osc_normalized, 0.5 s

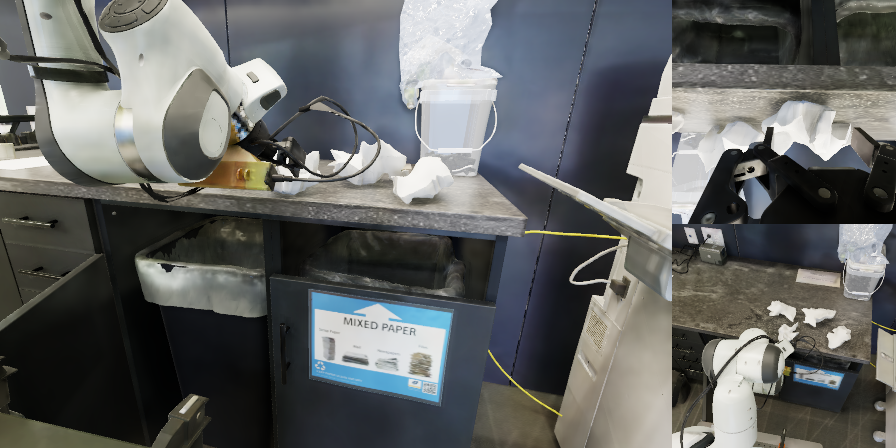R 613 2 52, 83 -2 -55, 2 100 -2, 85. Camera 35 -250 151, 93 21 -31, 23 -97 2

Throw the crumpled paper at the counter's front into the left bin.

[-0.003, 0.000, -0.003, 0.003, -0.007, 0.002, 0.68]
